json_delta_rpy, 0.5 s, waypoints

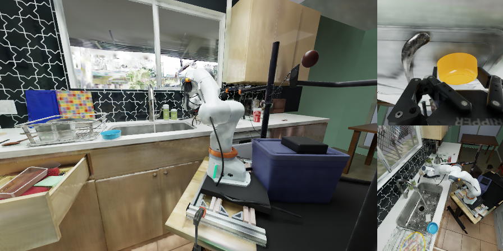R 294 -710 19, -43 -42 -80, 71 -70 -1, 75. Camera -93 631 266, 39 -90 -22, -92 -40 0

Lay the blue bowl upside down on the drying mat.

{"arm": {"position": {"x": -1.1, "y": -3.8, "z": 0.6}, "rotation": {"roll": -1.1, "pitch": 0.1, "yaw": -0.6}, "grip": 1.00}}
